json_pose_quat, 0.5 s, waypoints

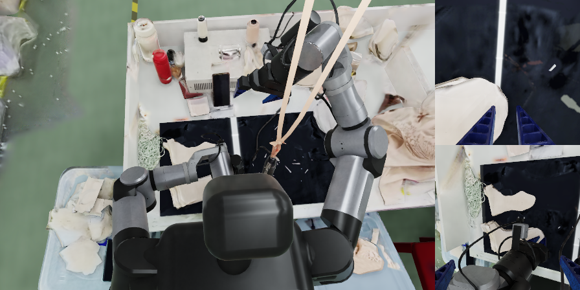R 462 -100 421, 17 47 -86, 3 -88 -48, 103. L 346 -39 37, 23 -15 -96, 8 -98 17, 23. Camera -27 24 1214, 40 -2 -92, -8 -100 -2
{"right": {"position": [0.462, -0.100, 0.421], "rotation": [0.246, -0.966, 0.004, -0.085], "gripper": 0.103}, "left": {"position": [0.346, -0.039, 0.037], "rotation": [0.081, 0.989, 0.050, 0.112], "gripper": 0.023}}

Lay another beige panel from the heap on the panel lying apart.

{"left": {"position": [0.348, -0.040, 0.030], "rotation": [0.080, 0.989, 0.051, 0.112]}}
